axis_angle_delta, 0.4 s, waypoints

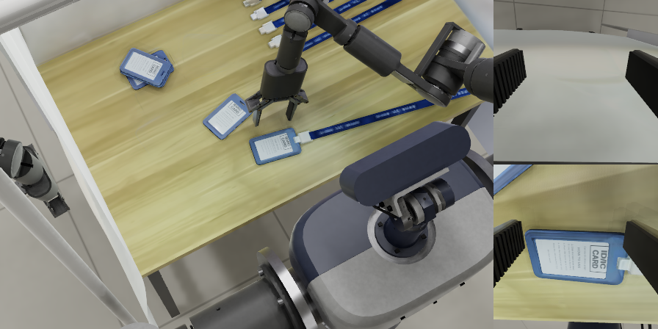R 446 -71 41, -10 19 -98, -23 -96 -17, 72. L 455 422 226, 25 -2 -97, 97 6 25, 74. Camera -137 310 1518, 32 -17 -93, -48 -88 0

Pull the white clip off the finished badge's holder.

right position: -1.9 -1.5 -0.1; rotation: -0.22 0.10 -0.97 26.1; gripper: 7.5
left position: -0.1 -0.2 0.0; rotation: 0.54 0.04 -0.84 0.2
